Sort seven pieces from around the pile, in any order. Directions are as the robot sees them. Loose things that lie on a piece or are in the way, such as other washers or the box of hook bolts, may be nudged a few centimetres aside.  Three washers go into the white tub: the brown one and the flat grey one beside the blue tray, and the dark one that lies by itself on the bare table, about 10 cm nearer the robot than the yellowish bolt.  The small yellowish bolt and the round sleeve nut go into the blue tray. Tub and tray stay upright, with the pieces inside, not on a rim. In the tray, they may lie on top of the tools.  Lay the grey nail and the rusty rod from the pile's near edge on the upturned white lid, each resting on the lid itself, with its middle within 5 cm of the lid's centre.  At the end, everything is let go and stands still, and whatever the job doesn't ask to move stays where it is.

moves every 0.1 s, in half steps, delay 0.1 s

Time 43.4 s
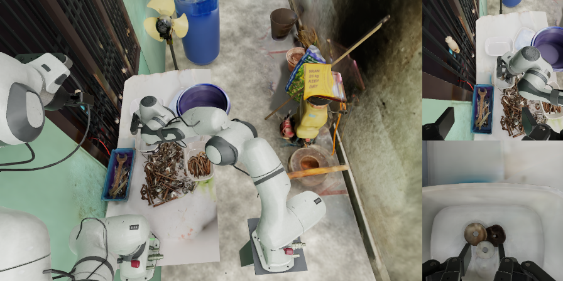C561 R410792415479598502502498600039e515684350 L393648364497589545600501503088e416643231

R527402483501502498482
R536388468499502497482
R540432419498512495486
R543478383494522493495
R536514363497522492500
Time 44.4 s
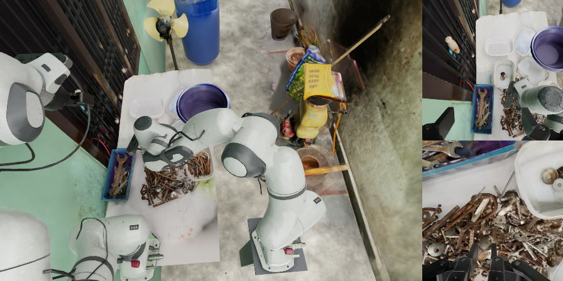C561 R426773369492600502530500595021e526648328 L393648364497589545600501503088e416643231

R537514376497522492500
R534514373499522493500
R534526377498520495500
R534540384498516495500
R525550413499508497500
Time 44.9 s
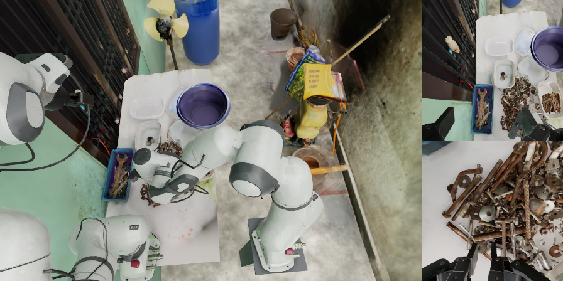C561 R435779336500600501549500587021e527641315 L393648364497589545600501503088e416643231

R515546441
R507526479
R502510496
R498496505
hold
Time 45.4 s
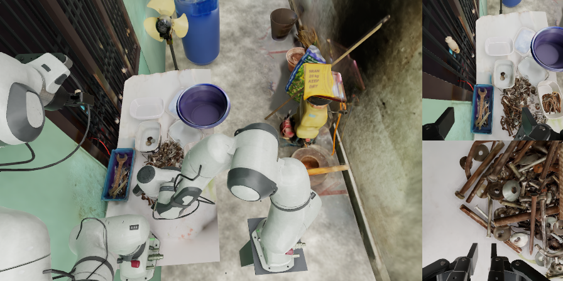C561 R438786325500600501551499586021e525641313 L393648364497589545600501503088e416643231

hold
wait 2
R494516504500508500500
R486532507500516500500
R487536505500510500500
R492528503
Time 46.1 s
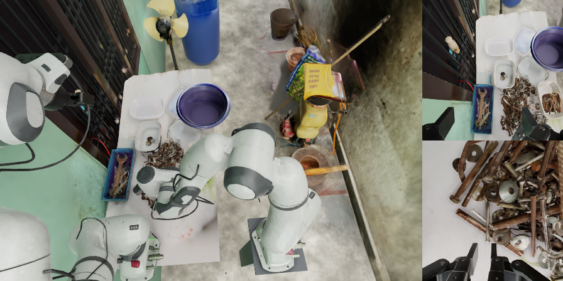C561 R437790325501600500556499583021e522643315 L393648364497589545600501503088e416643231

R497514503
R497516501
R496518500
R497514501
R497506503
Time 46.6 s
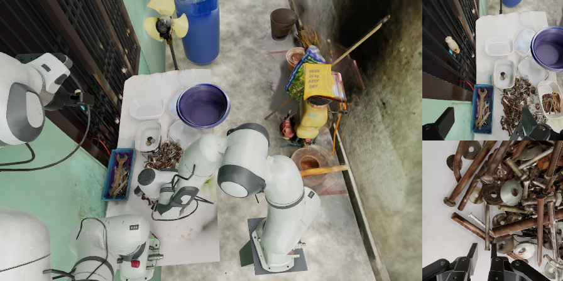C561 R437794326501600500556499583021e519646317 L393648364497589545600501503088e416643231

R497504501
R497502501501500503479
R497500501499500502479
R500500500500500500482
R500500500500500500491
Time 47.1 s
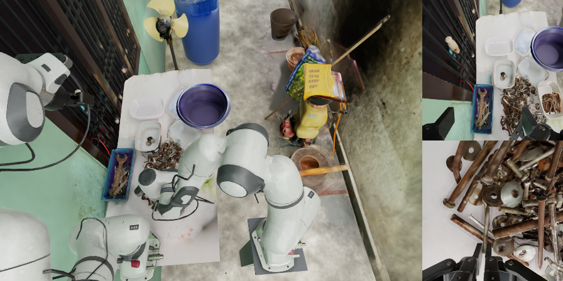C561 R437795326500600500556500583008e519646317 L393648364497589545600501503088e416643231

R498500499500500500493
R498500499500500500493
R500500500500500500493
R506484496
R513470490
R512430499
R509406510
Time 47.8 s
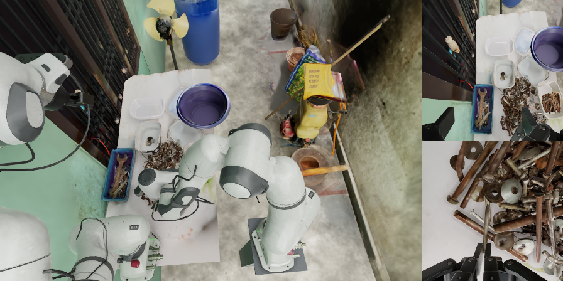C561 R438790325500600501556499583007e522644315 L393648364497589545600501503088e416643231

R511416555503504497493
R515442590509508495493
R516480618515510496493
R515498625520512494493
R516508623520514494493
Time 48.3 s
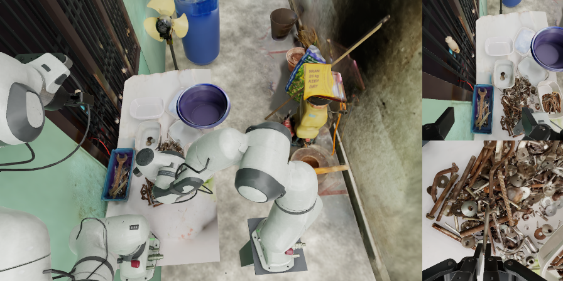C561 R441774346503600509561491579007e530638312 L393648364497589545600501503088e416643231

R512504626520514494493
R512500627520512494493
R513500624521512492493
R511504623521514492493
R514502626522514494493
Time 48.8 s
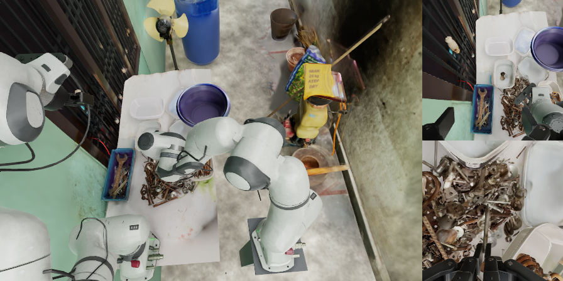C561 R445775379511596527570474567007e526644320 L393648364497589545600501503088e416643231

R518514617519512495493
R528528606515510496493
R533548584508504497493
R536558568
R531552544
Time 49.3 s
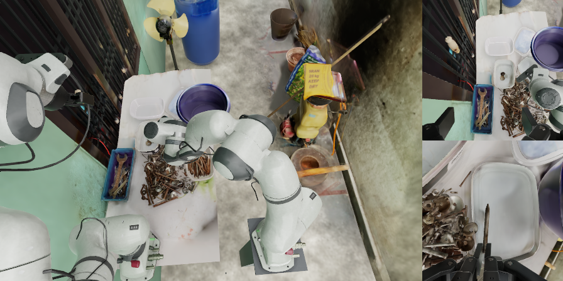C561 R453783406517591537574463557007e521652329 L393648364497589545600501503088e416643231

R520542533
R509532519
R509534515
R505526509
R500518504
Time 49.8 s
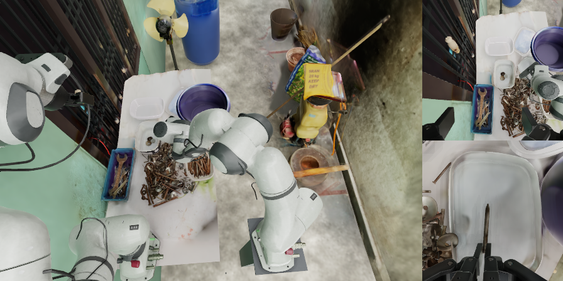C561 R457793413517591537573463557007e519658335 L393648364497589545600501503088e416643231

R499506502
hold
R499500502500500500514
R500500500500500500512
R500500500500500500512
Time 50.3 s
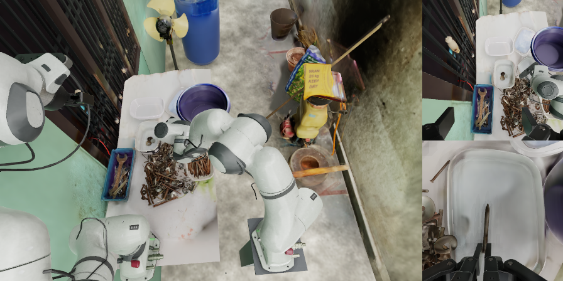C561 R457795413517591537573463557012e519659335 L393648364497589545600501503088e416643231

hold
hold
hold
R493476490
R486450483
R471424457
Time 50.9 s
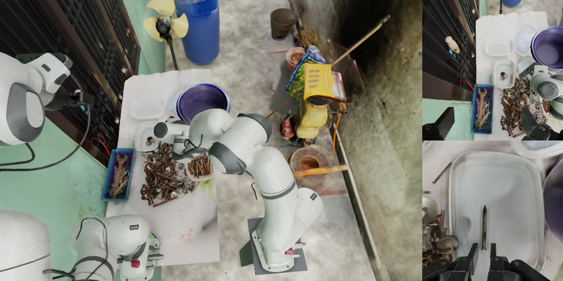C561 R456792413516591538573463557019e519657334 L393648364497589545600501503088e416643231

R462420437
R460442423496492498500
R465458421494484499500
R475482419487468501500
R481492415483456499500
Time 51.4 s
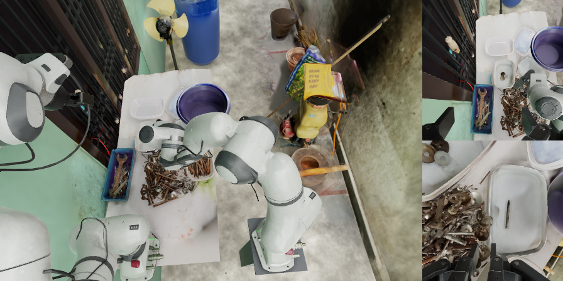C561 R446776395513592536567464565019e523648325 L393648364497589545600501503088e416643231

R486502413482454501500
R484504412482454501500
R482502411483454499500
R482498411483454499500
R480498411482454501500
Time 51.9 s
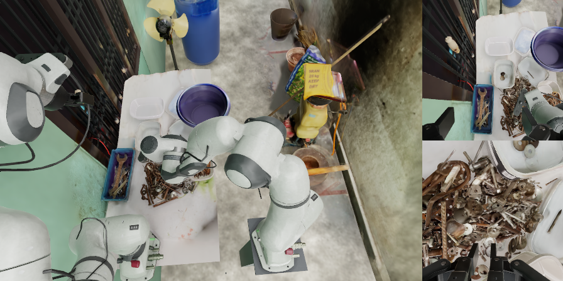C561 R440777372501597525531476592019e527643321 L393648364497589545600501503088e416643231

R482500411482454501500
R483502414483454499500
R482500411483454499500
R482502411483454499500
R483504414483454499500
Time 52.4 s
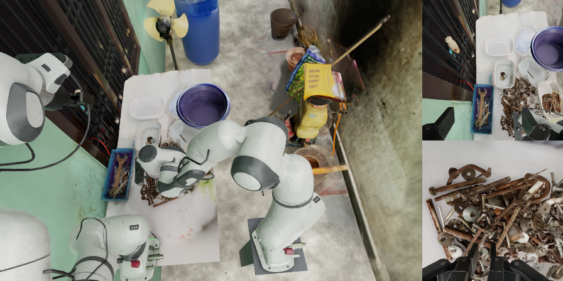C561 R435777348494599509487491599019e529641319 L393648364497589545600501503088e416643231

R484524418485466500500
R483538420489478500500
R483552434496490500500
R484550447
R492528479
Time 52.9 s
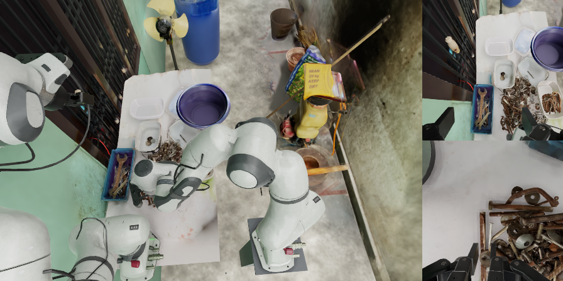C561 R431786327494600498465500593019e525645321 L393648364497589545600501503088e416643231

R496508498
R499494508
hold
hold
hold
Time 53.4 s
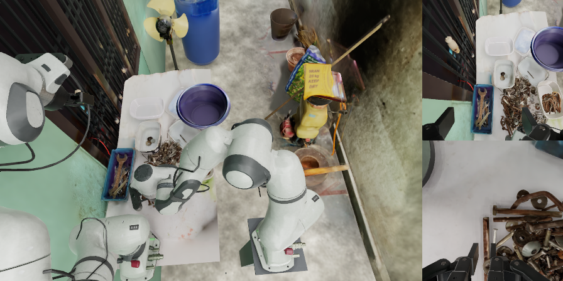C561 R430788326494600498465499594019e522647322 L393648364497589545600501503088e416643231

hold
R490516493
R478532486
R476538490
R487530501
R497516507
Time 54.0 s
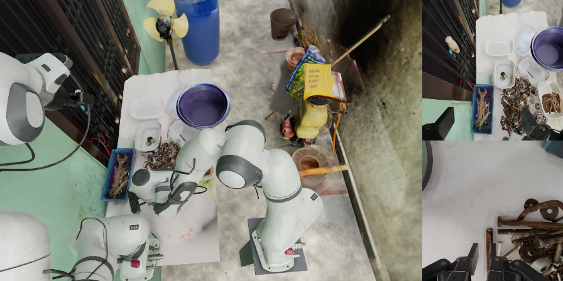C561 R427794323494600498465500594019e518650323 L393648364497589545600501503088e416643231

R497512501
R495512498
R495512502
R497512503
R497512501
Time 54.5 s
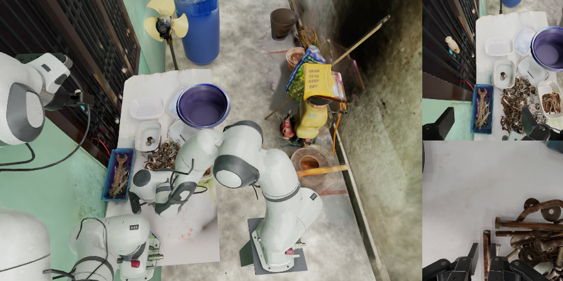C561 R427797324494600498465500594019e517652324 L393648364497589545600501503088e416643231

R496506500
R500500500
hold
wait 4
R500502500498498499500
R499504502
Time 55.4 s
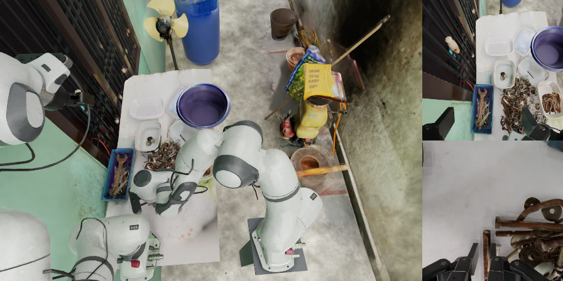C561 R427797324494600498465499594019e517652324 L393648364497589545600501503088e416643231

R497504501
R496504500
R498504499
R499504497500500500481
R499502497500500500481
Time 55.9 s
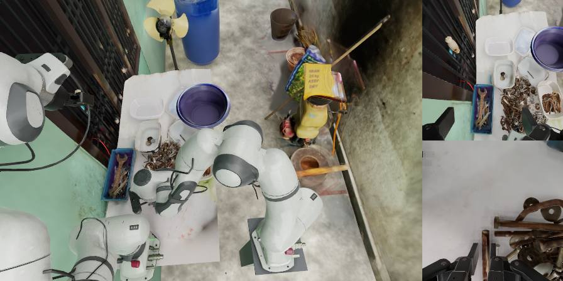C561 R427797324494600498464500593018e517652325 L393648364497589545600501503088e416643231

R501502498500500500484
R500502500500500500492
R500498500500500500492
R500494500500500500492
R500494500
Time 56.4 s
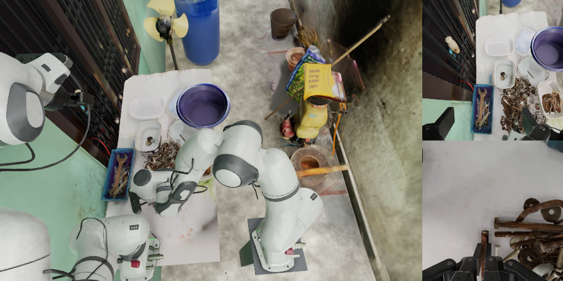C561 R427797324494600498464500593008e517652324 L393648364497589545600501503088e416643231

R500494500
R500494500
R500494500
R502496501
hold
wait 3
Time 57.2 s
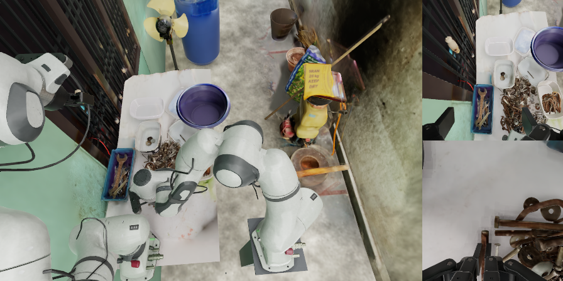C561 R427796324494600498464500593008e517652324 L393648364497589545600501503088e416643231

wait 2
R503498493497520501492
R504496486495542502492
R504482491493534501492
R502470496490520502492
R501436518488512503492
R507412534490506502492
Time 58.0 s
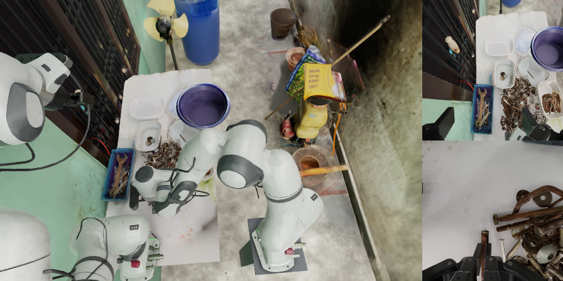C561 R427791323491599493488506599008e520649323 L393648364497589545600501503088e416643231

R514412567499502497492
R516430588507502494492
R514470611513504490492
R515496625516504488492
R513508628519504487492
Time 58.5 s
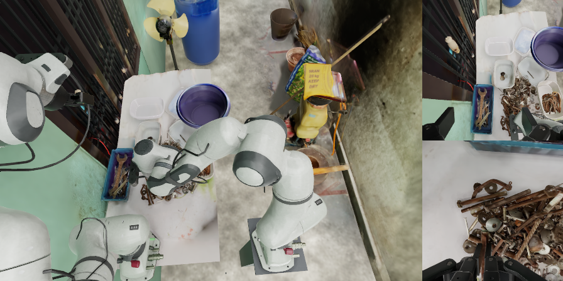C561 R431774345494600497492502600008e530643322 L393648364497589545600501503088e416643231

R510506627520504489492
R513502628521506487492
R514502626521506487492
R512504627521504487492
R511504629520504489492
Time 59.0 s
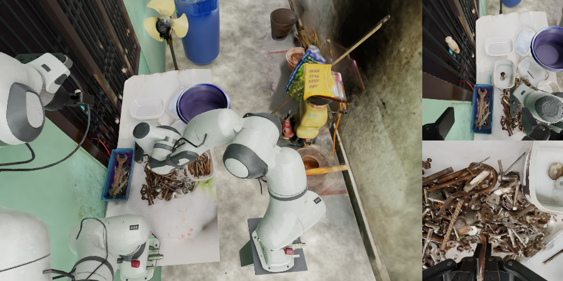C561 R436775379505599515496485599008e526649329 L393648364497589545600501503088e416643231

R513504630520506489492
R513502630521506487492
R513512624518504488492
R510520616516504489492
R512540601510502493492
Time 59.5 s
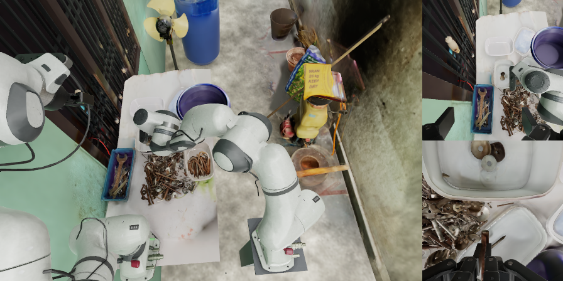C561 R440777412515594530498470595008e520659337 L393648364497589545600501503088e416643231

R512552586
R508550560
R507540549
R502532529
R500532520
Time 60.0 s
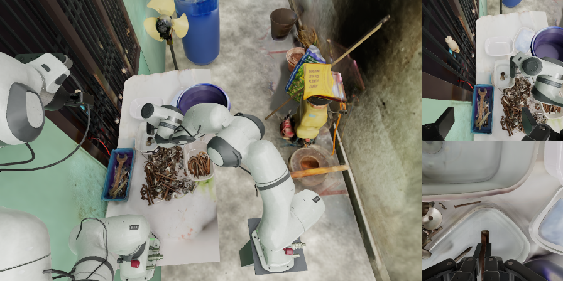C561 R444789430517593532498468595008e517672345 L393648364497589545600501503088e416643231

R500528511
R499518508
R498506504
R498502504
R498500504503500499514
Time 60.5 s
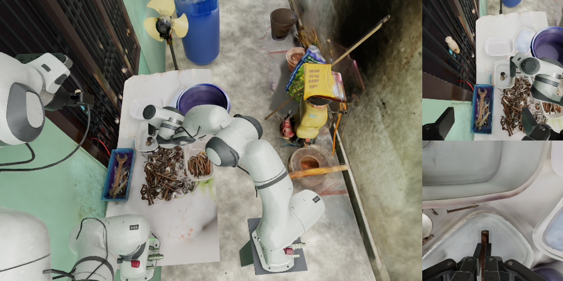C561 R444794431517593532498468595008e516676347 L393648364497589545600501503088e416643231

R500500504503500499513
R498500504502500501512
hold
hold
hold
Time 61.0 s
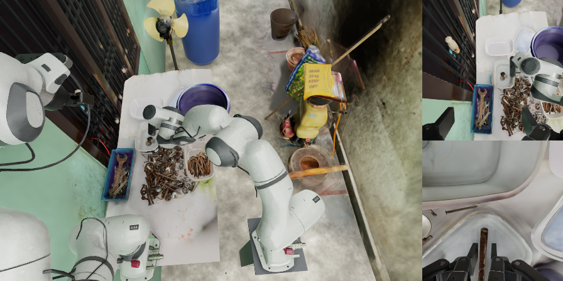C561 R444794432516593533498467594021e516675347 L393648364497589545600501503088e416643231

hold
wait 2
R498476490
R496452479
R492432448
R490430428
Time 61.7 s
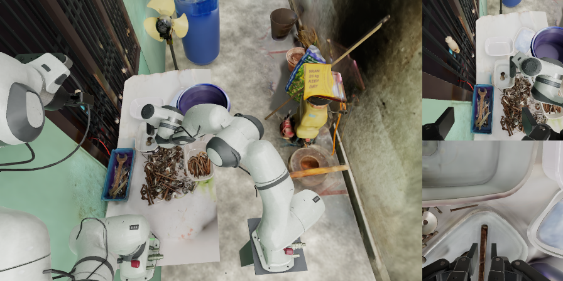C561 R443787429516593534498466594021e517671344 L393648364497589545600501503088e416643231

R496444409496492498505
R508454403493484497505
R528476397487470499500
R538488399485458500500
R547496398482456501500
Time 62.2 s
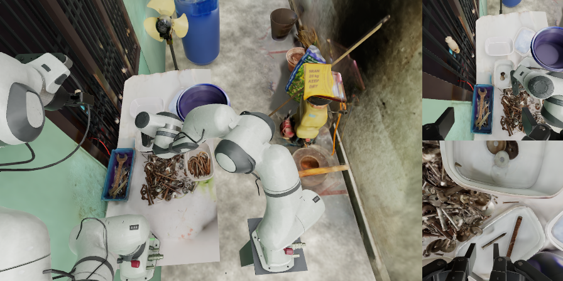C561 R443775405513594531480472594026e524654333 L393648364497589545600501503088e416643231

R543494399483456499500
R540492395483456499500
R542494396483456499500
R545496398483456499500
R543496399484456497500
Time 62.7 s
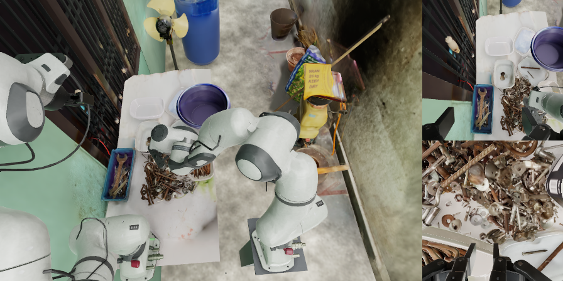C561 R454774378503598520442486580026e536640322 L393648364497589545600501503088e416643231

R542496396483456499500
R541496398483456499500
R544498401485456500500
R542500400485456500500
R532522418487464499500
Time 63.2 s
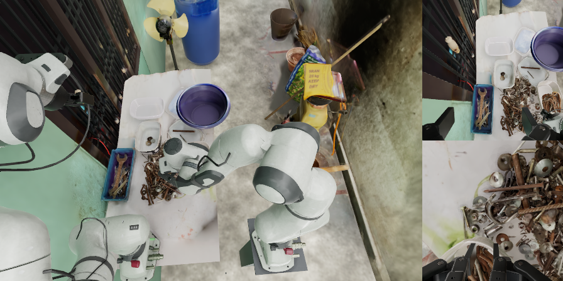C561 R465774351500600506414497550026e543633309 L393648364497589545600501503088e416643231

R526544437489472500500
R511564470493486501500
R506568492
R498540504
R496512500
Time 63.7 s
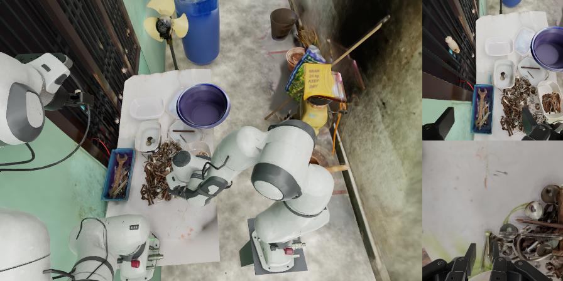C561 R470787340500600499407500536026e542634311 L393648364497589545600501503088e416643231

R497490503
R502496496
R502502496
hold
hold
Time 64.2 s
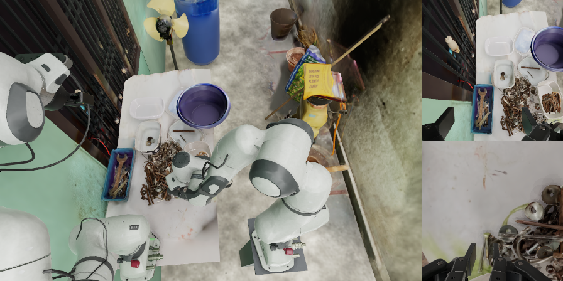C561 R469787340500600500407500536026e541635313 L393648364497589545600501503088e416643231

hold
R499518488
R498536479500498500500
R497540481
R498530495
R498518504
R498518499
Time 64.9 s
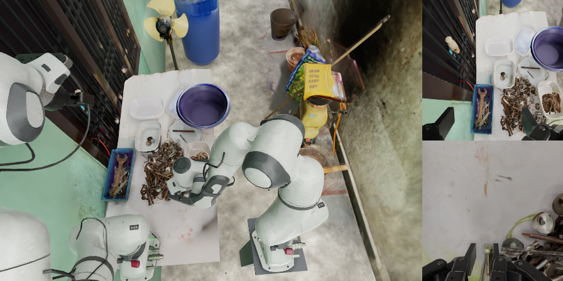C561 R469794337500600500406500535026e538638319 L393648364497589545600501503088e416643231

R500516500
R499514502
R497508501
R497504501
R499500502501500498474
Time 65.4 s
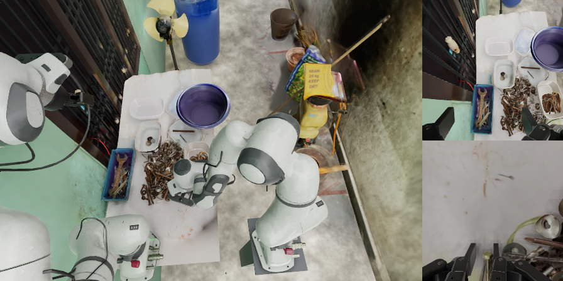C561 R469798337500600500406500535026e535640322 L393648364497589545600501503088e416643231

R500498500501500498474
R500498500501500498477
R501500498500500500487
R500500500500500500488
R500500500500500500488
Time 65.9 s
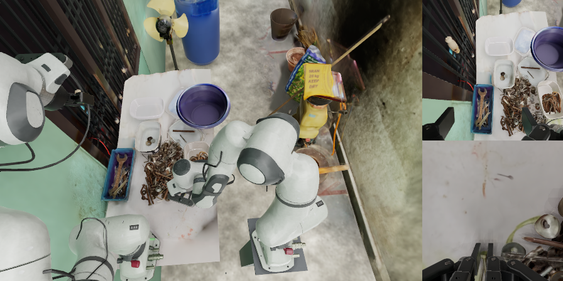C561 R469797337500600500406500535012e536639320 L393648364497589545600501503088e416643231

R500478500
R500458500
R504420502
R503400497
R462410503499504508490
R419432506497510516490
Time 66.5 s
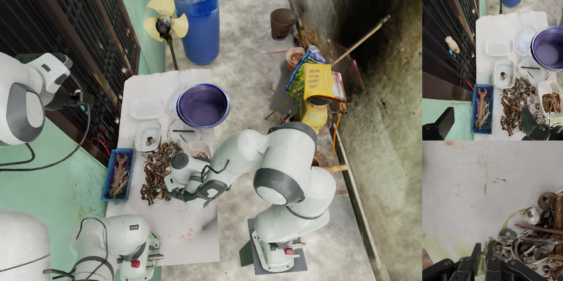C561 R467781338499600501407499536012e542633309 L393648364497589545600501503088e416643231

R387468514494514524490
R380484519495516526490
R375490515497516527490
R375486515498516525490
R374484519498514525490
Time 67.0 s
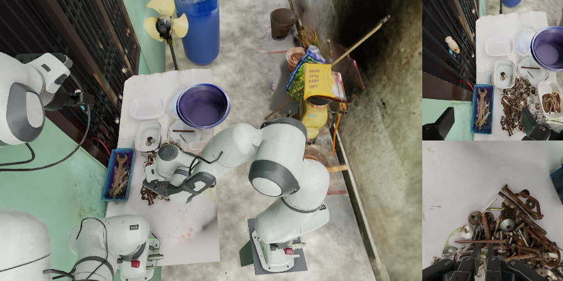C561 R437772341476597499415480549012e538636315 L393648364497589545600501503088e416643231

R374490519496514524490
R375498521496512518490
R372498522500508511490
R369498519500506509490
R371500520500508509490
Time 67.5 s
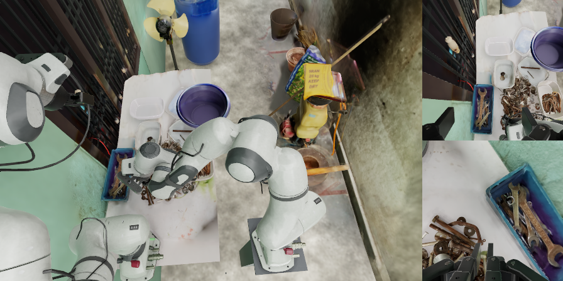C561 R404770345460592500425467558012e524648326 L393648364497589545600501503088e416643231

R383508523500508511490
R391512520500506509490
R420530513
R443544510
R462552507
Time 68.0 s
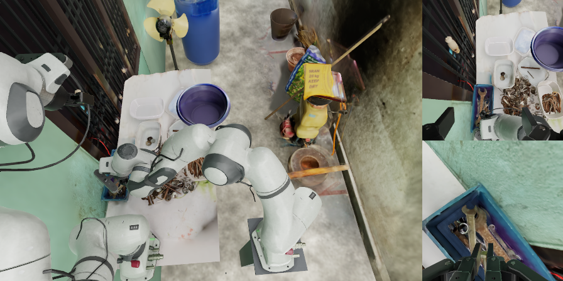C561 R378775348454589501431463562012e509664329 L393648364497589545600501503088e416643231

R466552509
R473538506
R479528504
R489510504
R498502505
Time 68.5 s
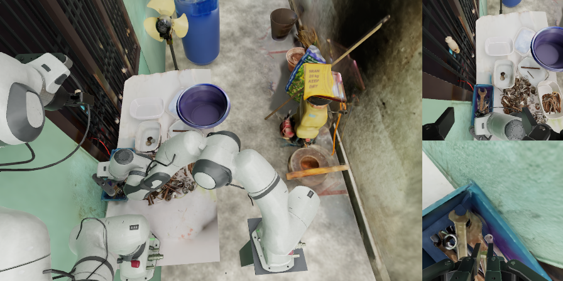C561 R371785349454589501431463562012e502674330 L393648364497589545600501503088e416643231

R501498503500500500514
R499496502500500500513
R499496502500500500513
R501496503
hold
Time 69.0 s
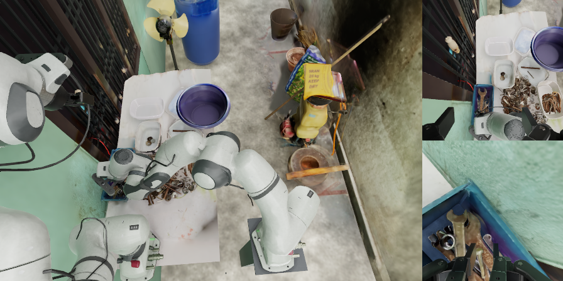C561 R371785349454589502431463562026e501674330 L393648364497589545600501503088e416643231

hold
hold
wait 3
R513474499
R527450499
R561426496502500496500
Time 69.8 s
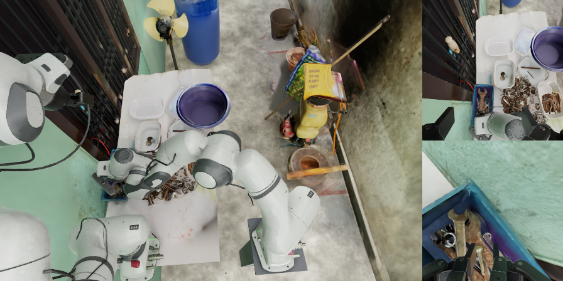C561 R372782350454589502431462561026e504671329 L393648364497589545600501503088e416643231

R584424493503498493500
R612456488507494484500
R627488488509492475500
R630508487509492474500
R627502490510492476500
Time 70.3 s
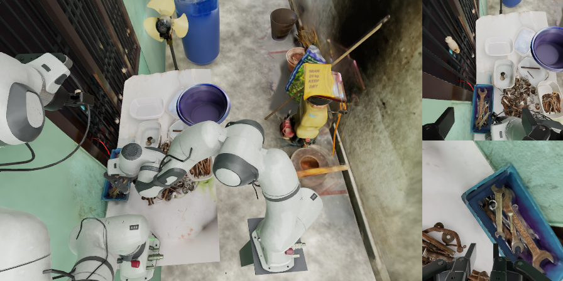C561 R399771348467594506423470556026e518651324 L393648364497589545600501503088e416643231

R629500491513492475500
R627502490513492475500
R625506489511492474500
R626508492510492476500
R626508492510492476500
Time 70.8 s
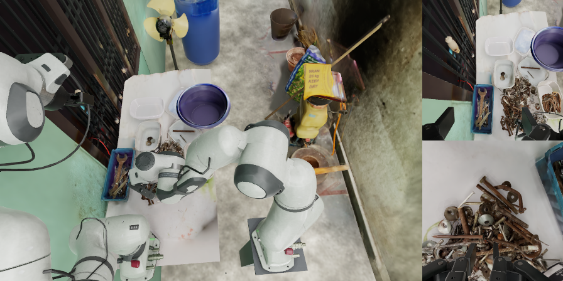C561 R433772345490598515413484546026e531638313 L393648364497589545600501503088e416643231

R624508491510492476500
R617516497513492475500
R610526503513492475500
R573552517519498482500
R539568530525500489500
